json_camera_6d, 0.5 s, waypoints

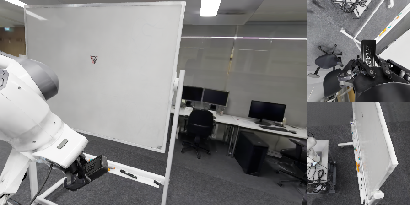R -210 215 428, 12 72 68, -38 -60 71, 51. Camera 702, 11 -97 -20
{"arm": {"position": [-0.210, 0.215, 0.428], "rotation": [-0.915, 0.346, -0.206, -0.384, -0.596, 0.705], "gripper": 0.051}}

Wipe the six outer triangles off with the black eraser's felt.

{"arm": {"position": [-0.157, 0.300, 0.566], "rotation": [-0.991, 0.044, -0.129, -0.130, -0.577, 0.806], "gripper": 0.012}}
